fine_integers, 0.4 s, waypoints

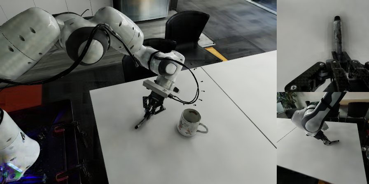R 551 66 17, -55 -32 -77, -50 86 0, 15. Camera 308 -440 766, 25 65 -72, 94 -34 1
55120,6638,1701,6426,-23739,2334,1516

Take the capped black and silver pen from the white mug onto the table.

55120,6638,2101,6473,-23702,2369,6700
